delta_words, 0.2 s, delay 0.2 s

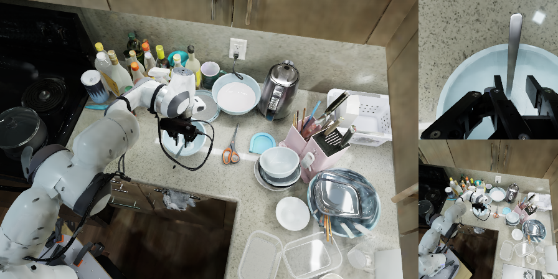R -124 1134 576, -9 94 -32, -97 0 25, 34. Camera 1223, -1 89 46, 100 1 0

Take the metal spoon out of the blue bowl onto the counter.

R left 2 down 16 near 6 tipaway 1 open 1
